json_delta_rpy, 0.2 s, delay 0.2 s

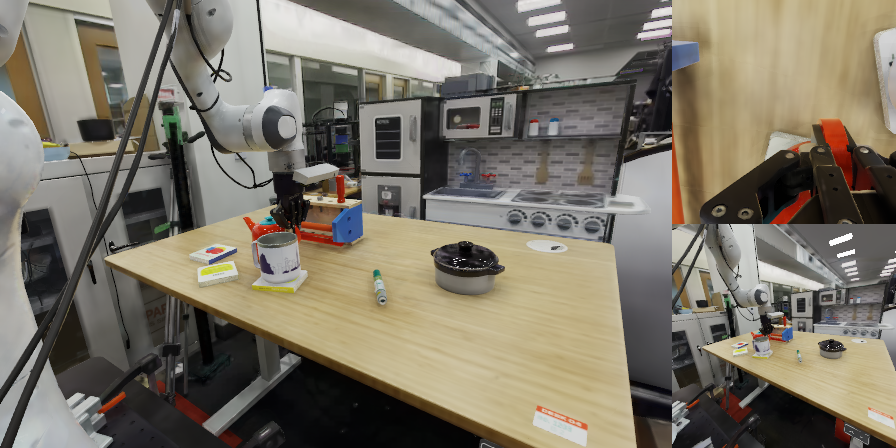R 599 147 74, -2 -1 -100, -100 -4 2, 13. Camera -20 -415 348, 79 55 -29, 55 -83 -6

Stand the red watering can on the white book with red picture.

{"arm": {"grip": 0.00}}
